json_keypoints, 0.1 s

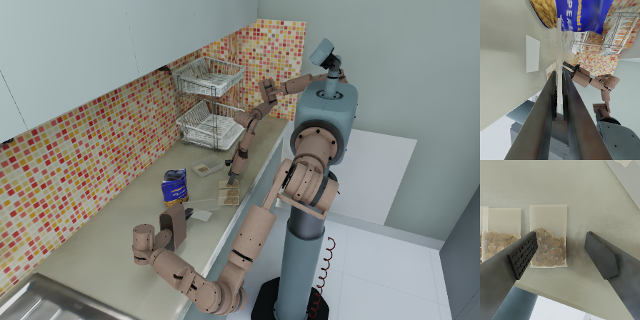R 418 -80 33, 32 13 -94, 37 -93 0, 65. L 431 295 129, 11 -94 -33, 15 -31 94, 5. Camera -70 995 951, 31 -76 -56, -93 -38 0
{"right": {"points": [379.6, -95.1, 145.8, 401.9, -40.1, 33.2, 433.7, -119.1, 33.1]}, "left": {"points": [417.6, 407.9, 168.5, 433.0, 291.5, 141.0, 429.3, 299.1, 117.8]}}

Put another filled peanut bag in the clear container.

{"right": {"points": [378.3, -94.1, 157.4, 400.3, -38.6, 44.9, 432.8, -117.9, 44.7]}, "left": {"points": [417.7, 407.9, 168.7, 432.7, 292.2, 138.9, 429.6, 298.4, 120.1]}}
